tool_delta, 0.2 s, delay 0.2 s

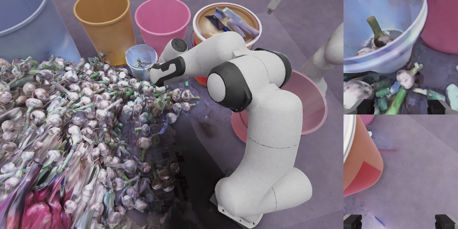R 479 543 821, -7 99 9, 60 -3 80, 78. L -64 790 643, -32 91 27, 84 14 53, 56. Camera 900, -1 90 43, 100 1 0

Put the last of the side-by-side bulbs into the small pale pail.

L507504504501501496502
